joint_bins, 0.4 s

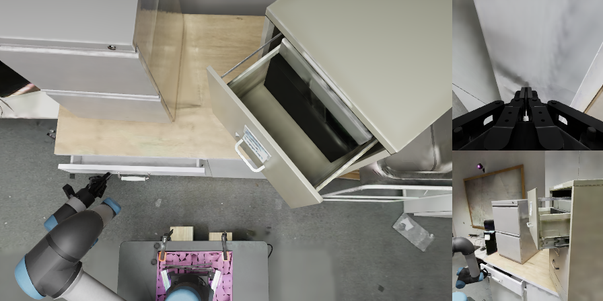R joints -133 -31 108 -182 -153 -33, 452 365 -80, 73 -52 -44, 51 -1 86, 1. Camera 266 -135 1414, 20 0 -98, 1 -100 0

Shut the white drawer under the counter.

122 133 118 121 130 115 0
